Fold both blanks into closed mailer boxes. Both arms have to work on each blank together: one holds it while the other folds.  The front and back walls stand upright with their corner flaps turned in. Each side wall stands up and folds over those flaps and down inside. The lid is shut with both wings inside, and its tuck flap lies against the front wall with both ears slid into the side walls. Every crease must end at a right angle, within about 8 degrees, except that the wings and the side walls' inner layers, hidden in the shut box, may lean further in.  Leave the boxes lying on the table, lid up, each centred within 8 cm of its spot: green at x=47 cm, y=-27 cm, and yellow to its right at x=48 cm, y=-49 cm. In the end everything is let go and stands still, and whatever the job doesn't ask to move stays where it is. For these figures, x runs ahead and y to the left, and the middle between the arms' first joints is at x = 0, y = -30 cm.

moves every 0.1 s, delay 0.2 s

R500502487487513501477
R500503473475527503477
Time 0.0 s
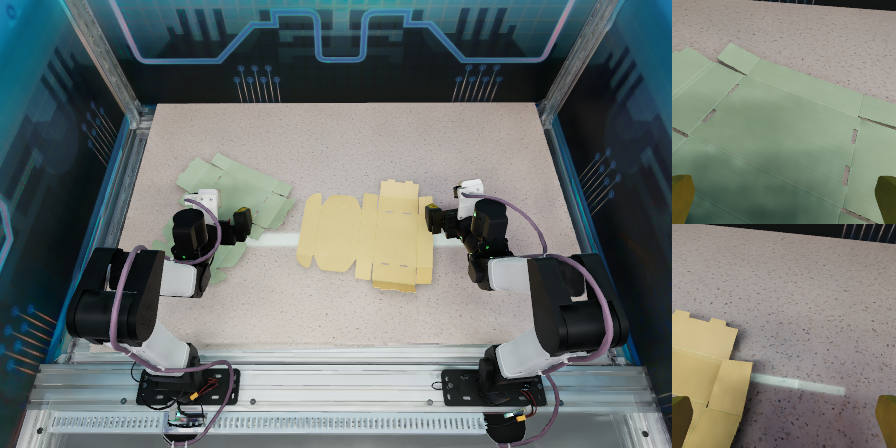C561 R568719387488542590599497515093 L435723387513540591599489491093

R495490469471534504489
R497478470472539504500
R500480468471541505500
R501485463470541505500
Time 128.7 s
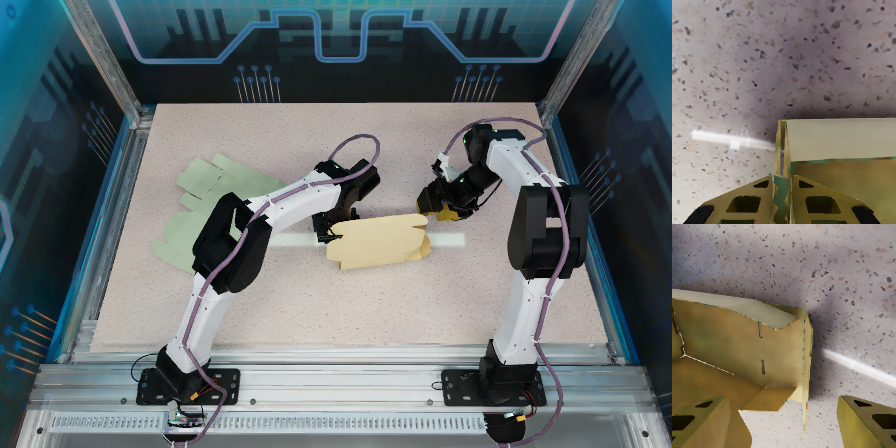C561 R554720378447585492584553510054 L500734371499600508599499516006

R488509492499500513495
R477517483498500526495
R479517483497500524490
R486510491499500517490
R492507501503500513490
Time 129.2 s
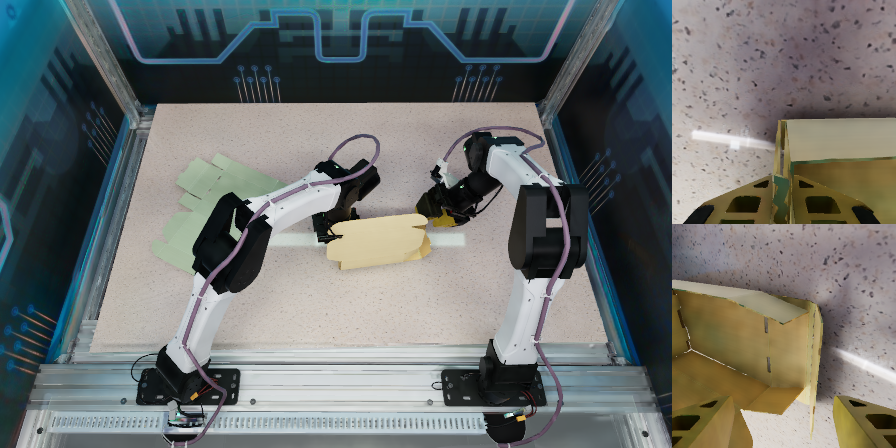C561 R552724373438577488577563507046 L500734371499600508599499516006

R496514497502500513490
R503521493499501511490
R508525493498501508490
R505521495498501506490
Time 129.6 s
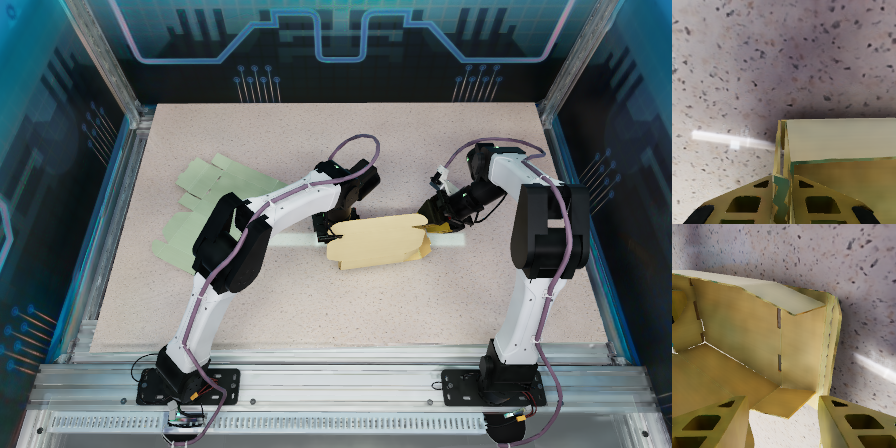C561 R552725372432572490572569510030 L500734371499600508599499516006

R500517496498500505490
R500509485498500505490
R503504474498500505491
R501506460498501505493
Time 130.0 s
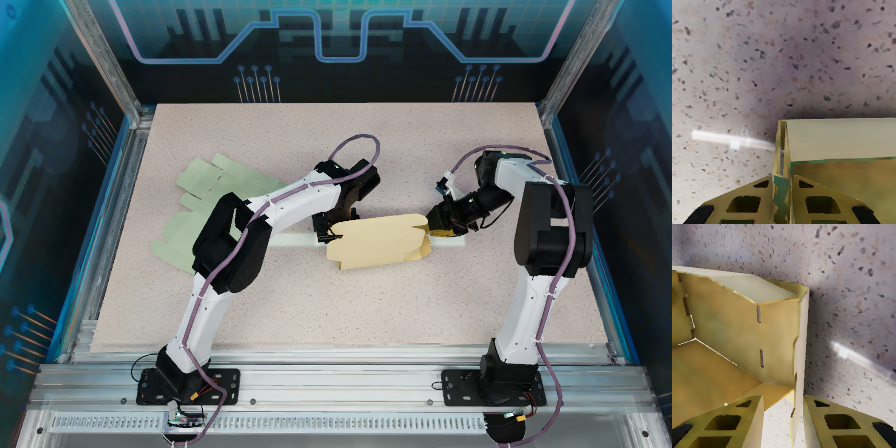C561 R554727372431572490571570510017 L500734371499600508599499516006

R497503454501501504494
R494500469503501504495
R494500488504501504500
R487504502504502505500
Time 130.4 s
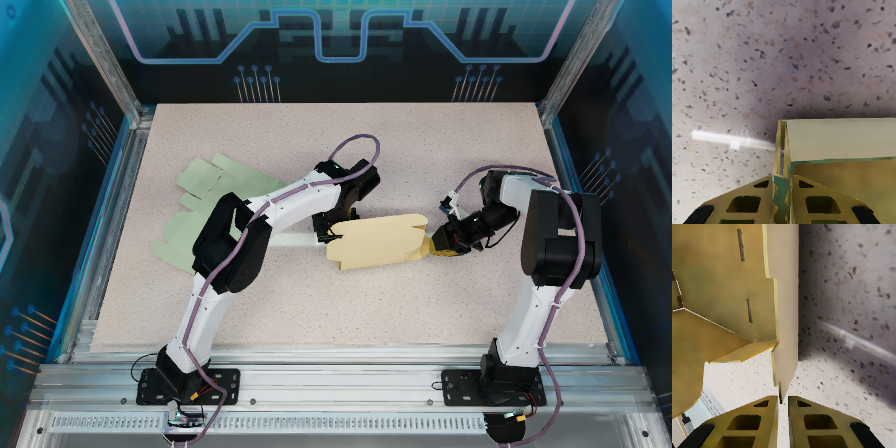C561 R555729357430570487570571506000 L500734371499600508599499516006

R479508502502502505500
R473509498500502506500
R468509496499501506500
R476506496499502506500
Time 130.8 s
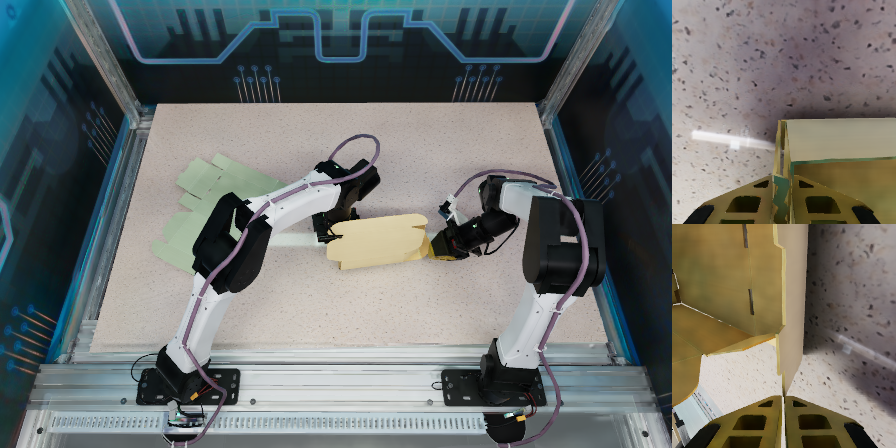C561 R553731358430571489570571509000 L500734371499600508599499516006

R485503498499503505500
R492501498499503505500
R493500496498503504500
R494500500496500504500
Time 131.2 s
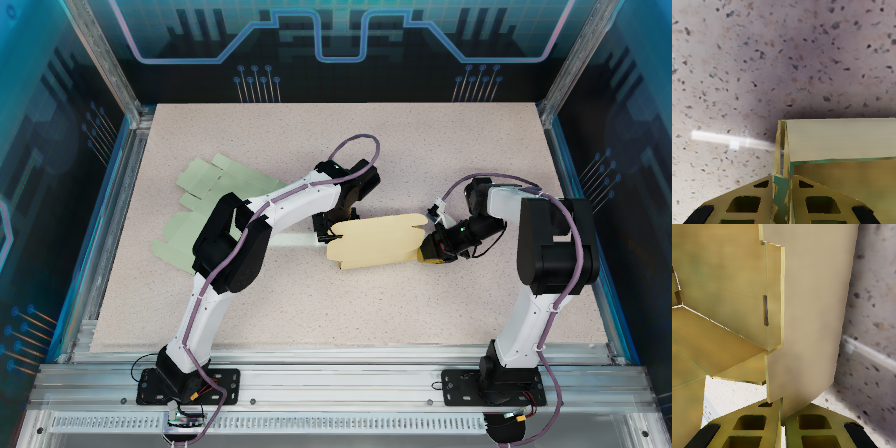C561 R549732357429570488569572510000 L500734371499600508599499516006

R495499504493498504500
R492499510491495503500
R490501513490492503500
R486502513490491502500 L498501497
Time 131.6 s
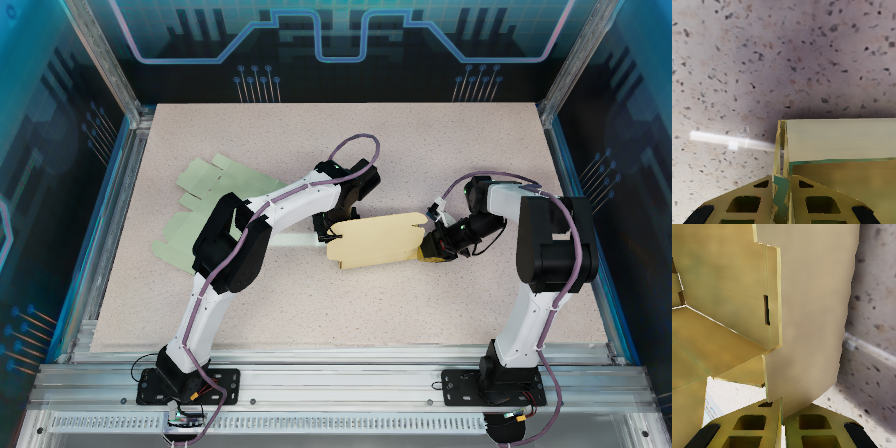C561 R549731359429569484569572507000 L500734372500600510598499518006

R483502513491490502500 L499501494497503501500
R480503512493491502500 L501501491496504500500
R477504512495492503500 L504501489496505500500
R473504511498495505500 L506501488495505499500
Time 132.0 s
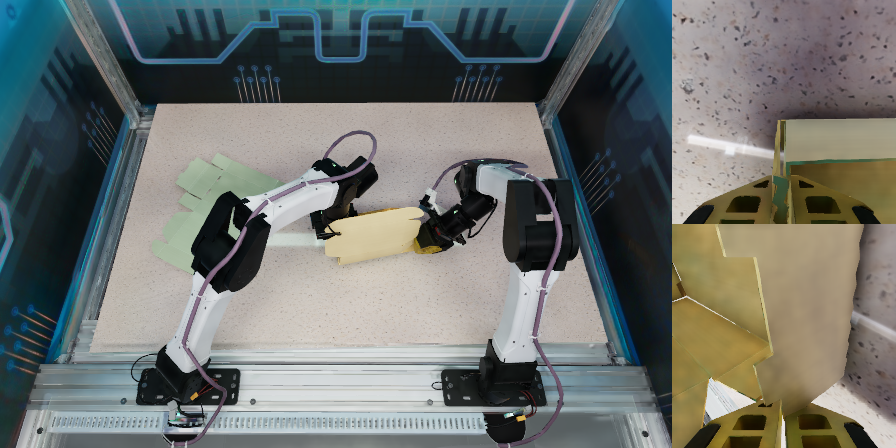C561 R547731363434568469570571505000 L498734374497599512598500521006

R469505512500496506500 L508501488496505498500
R471505512503498507500 L510501490496505497500
R473506514505500508500 L512501491497505496500
R475506514505501509500 L514501492497505496500
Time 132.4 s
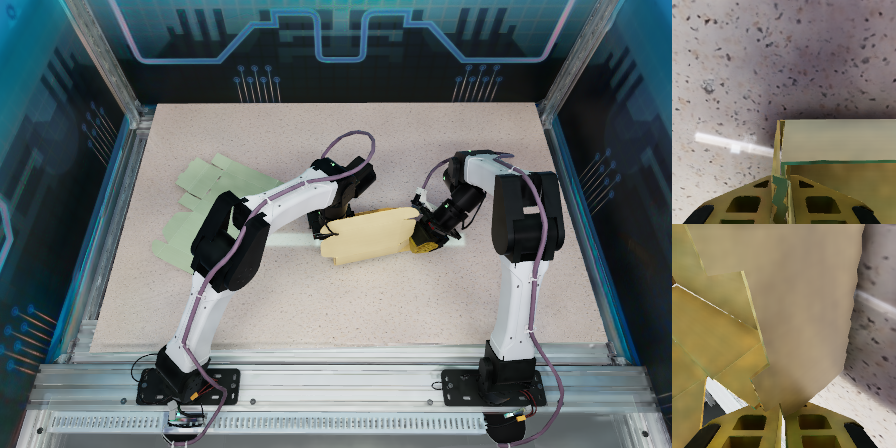C561 R545731362439568460573568504000 L496734373494599511598503521006

R476506516506502509500 L514501492498505495500
R482503519508504507500 L515501492498506495500
R488500523510506506500 L515501493498506495500
R493496526512507504500 L515501493498505495500
R499492529514509502500 L515501493498505495500
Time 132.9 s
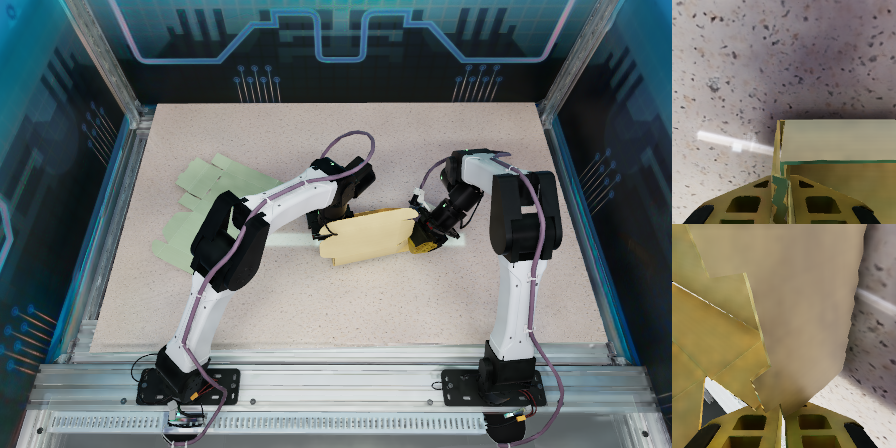C561 R545731362439568459573568505000 L496734373494599510598504521006

R499483549520514502500 L514501493498505495500
R496475568526518503500 L512501492497505496500
R488479583526516505500 L507501491497505499500
R482483595527513507500 L502502488496505501500
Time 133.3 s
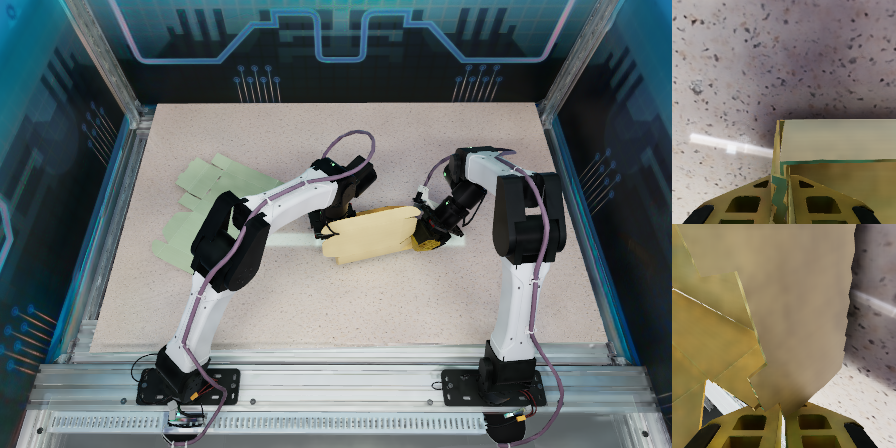C561 R547728364441573465577563500000 L499734375499599512598499521006

R480488583525509509500 L500503485494506502505
R481497563521506511500 L496505480492508504505
R482502548518504511500 L496506475491511505500
R482500546518504511500 L496506474491511505500
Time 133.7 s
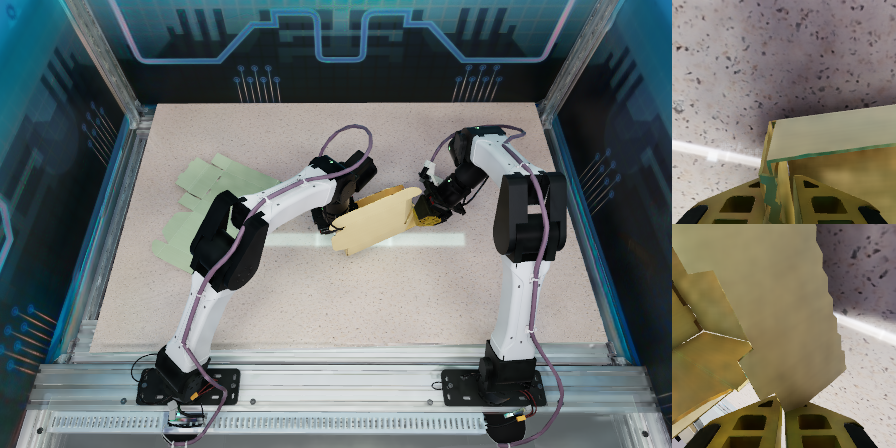C561 R548724377442578475580560500000 L500733378502599517596493526010

R482500546519504511500 L496506474491511505500
R482500545518503511500 L496506474491511505500
R482500544519503511500 L496506474491511506505
R482500544519503511500 L496506474491511505500
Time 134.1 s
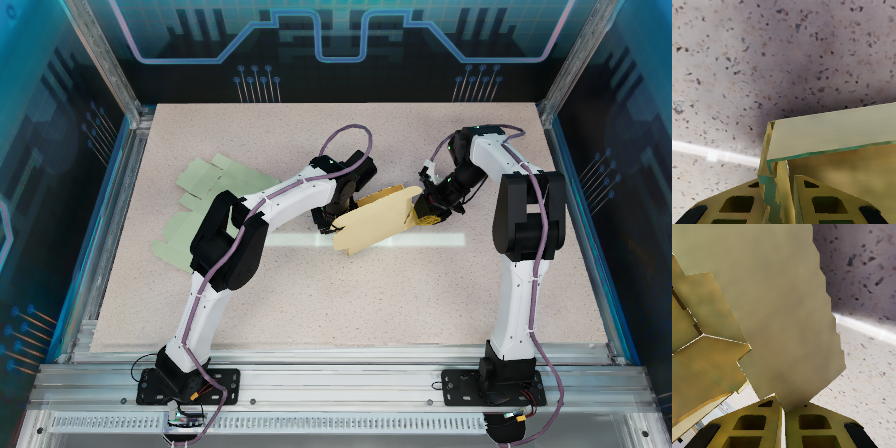C561 R548724377442578475580560500000 L500733378502599517596493526010

R482500544518503511500 L496506474491511505500
R482500543518503511500 L495506475491511505500
R482500543518503511500 L495506475491511506500
R482500542518503511500 L495506475491511506500
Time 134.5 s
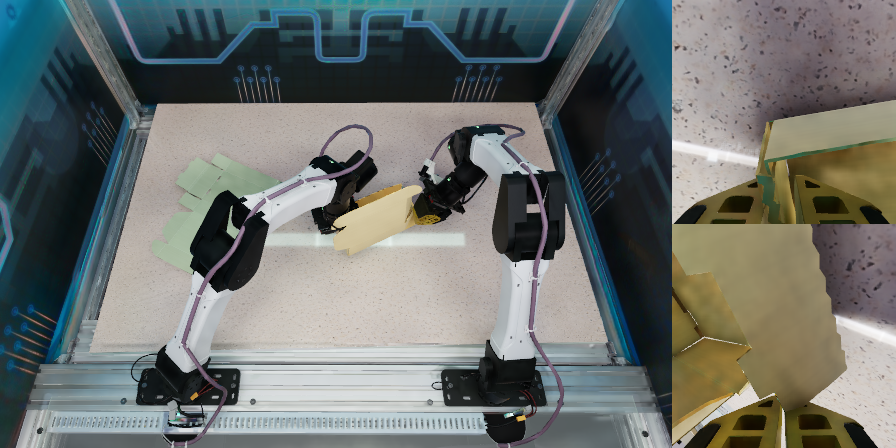C561 R547724378442578476580560500000 L500733378502599517596493526011

R482500542518503511500 L495506475491510506500
R482500542518503511500 L495506475491510506500
R482500542518503511500 L495506475491510505500
R482500542518503511500 L495506475491510505500
R482500542518503511500 L495506475491510506500
R482500542518503511500 L495506475491510506500
R482500542518503511500 L495506475491510505500
R500500500500500500500 L495506475491510506500
L495506475491510505500
R499500503 L494506476491510506500
R494501512506501503500 L491506480492507506500
R491502518509501505500 L489505484494505506500
R490502522511502506500 L490505487495504505500
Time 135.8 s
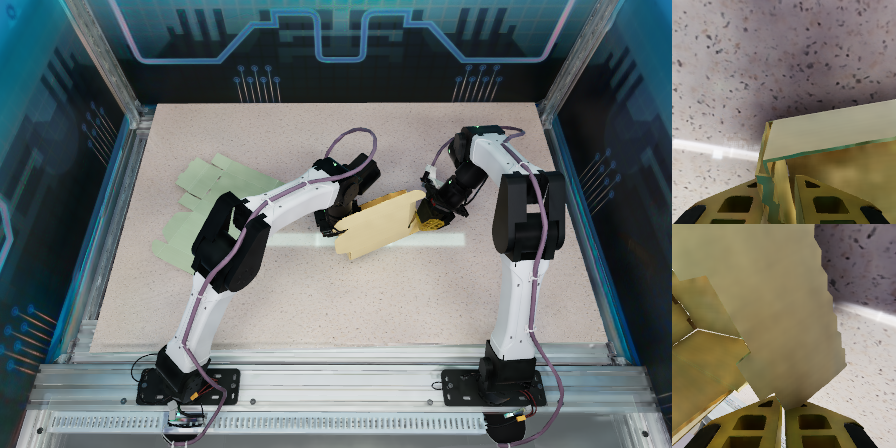C561 R550724372446578468583556496000 L502733375503599513598494520011

R489502523512502506500 L491505489495503505500
R490502524512502506500 L492505489496503504500
R490502524512502506500 L492505490496503504500
R490502524512502506500 L493505490496503504500
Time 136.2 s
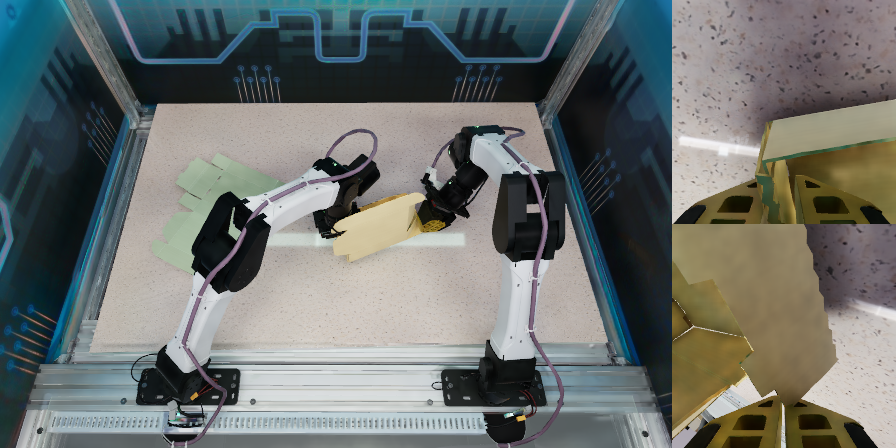C561 R550723372447578467583555496000 L501733374502599512598496519011

R490502524512502506500 L493505490496503504500
R491503521513501508500 L493505490496503504500
R492504519515501510500 L493505491496503504500
R494506516516500511500 L493505491496503504500
R496505516518500513500 L494504492497502503500
R499504518520500513500 L494504496498500503500
